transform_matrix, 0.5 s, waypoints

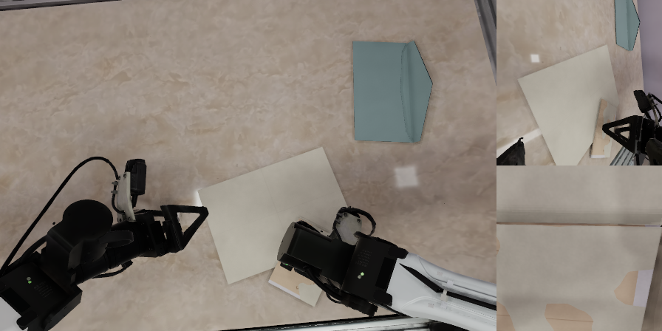R 149 -116 21, 5 12 -99, -53 -84 -12, 94. L 246 103 108, 35 -74 -57, -10 -63 77, 92. Camera 156 -6 752, 25 0 -97, -9 -100 -2
right matrix: 0.846 -0.531 0.049 0.149 -0.533 -0.838 0.116 -0.116 -0.020 -0.124 -0.992 0.021; gripper: 0.094
left matrix: 0.930 -0.099 0.354 0.246 0.217 -0.631 -0.745 0.103 0.297 0.769 -0.566 0.108; gripper: 0.092

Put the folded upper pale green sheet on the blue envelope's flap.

right matrix: 0.845 -0.534 0.038 0.162 -0.535 -0.840 0.096 -0.092 -0.020 -0.101 -0.995 0.020; gripper: 0.095
left matrix: 0.930 -0.097 0.354 0.246 0.217 -0.632 -0.744 0.103 0.296 0.769 -0.567 0.108; gripper: 0.093
